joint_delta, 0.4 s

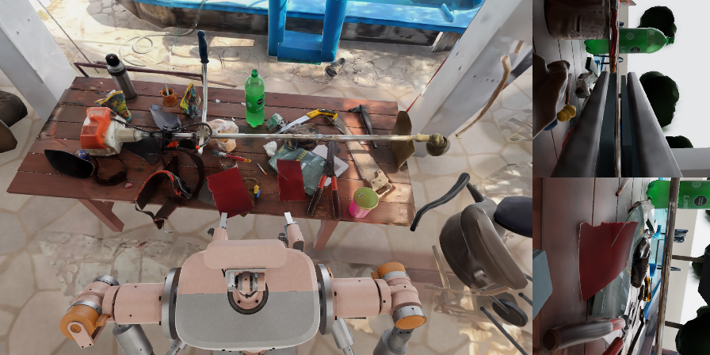R joints 70 -90 -114 -119 -30 32 -67, 359 -150 120, 93 16 -32, 32 5 95, 71. L joints -48 -108 134 -111 -41 -26 -9, 390 112 115, 99 -10 3, -3 -1 100, 1. Camera -133 -19 1316, 51 -4 -86, -3 -100 2

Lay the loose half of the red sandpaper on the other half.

R500474476544454436519498 L500500500500499500500499
